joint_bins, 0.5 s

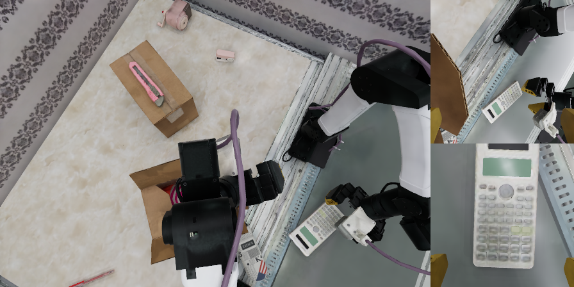R joints 143 84 51 -50 24 74, -163 -96 76, 17 39 -90, 92 -39 1, 92. L joints -53 102 111 -84 35 -14, 125 -48 272, -34 -49 -81, -61 -54 58, 92. Camera 171 6 767, 11 -17 -98, -89 -46 -2

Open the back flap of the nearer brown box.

128 128 128 128 128 128 253 128 128 128 128 128 128 254
